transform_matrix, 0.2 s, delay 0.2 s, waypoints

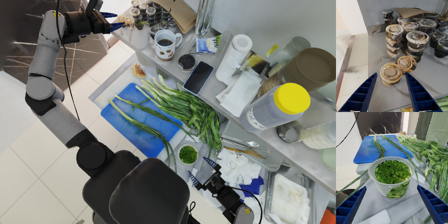R 240 -133 81, 16 94 -29, 99 -17 0, 102. L 501 585 392, 88 -20 -42, -22 -98 0, 57. Camera 139 -13 1014, 24 19 -95, 63 -78 0
right matrix: 0.050 0.985 0.163 0.240 0.289 -0.171 0.942 -0.133 0.956 0.000 -0.293 0.081; gripper: 0.102
left matrix: 0.412 -0.222 0.884 0.501 -0.095 -0.975 -0.201 0.585 0.906 -0.002 -0.423 0.392; gripper: 0.057

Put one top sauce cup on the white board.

right matrix: 0.049 0.985 0.163 0.239 0.288 -0.170 0.942 -0.133 0.956 0.001 -0.292 0.080
left matrix: 0.415 -0.225 0.882 0.508 -0.096 -0.974 -0.204 0.583 0.905 0.000 -0.426 0.386; gripper: 0.056
